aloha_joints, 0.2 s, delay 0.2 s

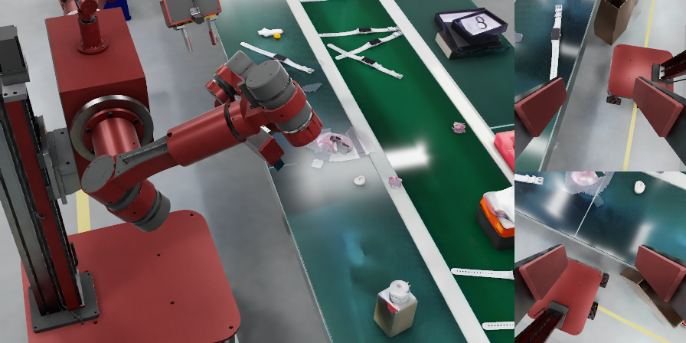R joints 34 71 -12 -126 87 69 88, 379 -202 134, 45 17 -88, 35 -94 0, 73. L joints -12 23 -9 -132 -115 68 13, 352 323 128, 10 -56 -82, -99 -17 0, 70. Torso joints 430. Base. Head 9 41. Camera -29 -1392 1260, 22 70 -68, 95 -31 0
[-0.207, 0.410, -0.162, -2.307, -2.003, 1.182, 0.232, 0.76, 0.598, 1.235, -0.206, -2.195, 1.523, 1.201, 1.542, 0.80, 0.430, 0.000, 0.000, 0.000, 0.148, 0.720]

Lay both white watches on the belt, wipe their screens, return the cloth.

[-0.207, 0.410, -0.162, -2.307, -2.003, 1.182, 0.232, 0.76, 0.598, 1.235, -0.206, -2.195, 1.523, 1.201, 1.542, 0.79, 0.430, 0.016, -0.012, 0.002, 0.148, 0.720]
